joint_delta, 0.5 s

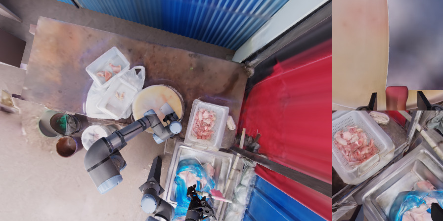R joints -73 -54 -112 -77 83 16, 376 -319 455, 46 1 -89, 0 -100 -1, 87. L joints -97 -105 -111 -55 90 -97, 506 61 130, 0 0 -100, 100 -1 0, 55. Camera 507 152 1364, 2 3 -100, 78 -63 -1

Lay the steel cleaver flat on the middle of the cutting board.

L500501500498500505460
